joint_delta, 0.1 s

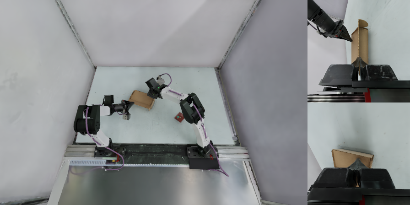R joints 41 126 97 -25 14 60, 419 47 67, 59 19 -79, -26 -87 -41, 0. L joints 1 96 33 12 65 114, 336 175 75, 29 -90 -33, -47 16 -87, 2. Camera -179 2 985, 50 2 -87, 1 -100 -1

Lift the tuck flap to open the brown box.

R493506521448455493500 L499485509458496503498
